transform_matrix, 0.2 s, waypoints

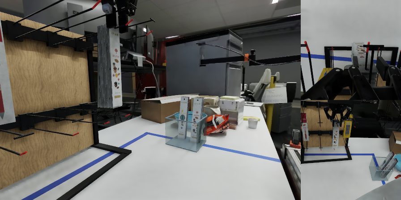R 435 145 386, 0 1 -100, -9 100 1, 33. Camera 191 398 267, 54 -83 -13, -84 -54 -2
matrix: -0.996 -0.095 0.003 0.435 -0.095 0.995 0.008 0.145 -0.004 0.007 -1.000 0.386; gripper: 0.033

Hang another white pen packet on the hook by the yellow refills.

matrix: -0.995 -0.095 -0.001 0.440 -0.095 0.995 0.003 0.144 0.001 0.003 -1.000 0.385; gripper: 0.053
